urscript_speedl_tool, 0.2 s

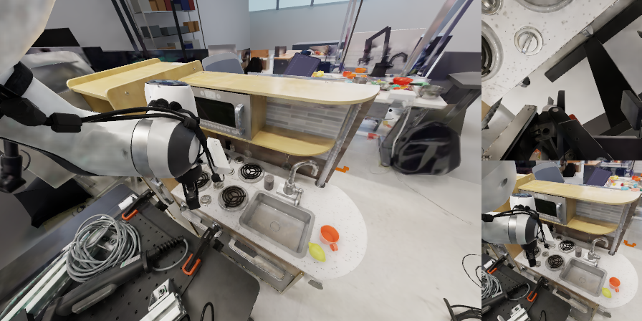R -176 411 272, -12 99 -2, 32 2 -95, 61. Camera 574, -5 68 73, 100 7 0

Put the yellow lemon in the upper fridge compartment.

speedl(in_tool([0.175, 0.075, 0.105, -0.04, -0.31, 1.30]), a=5)
rq_move(78)
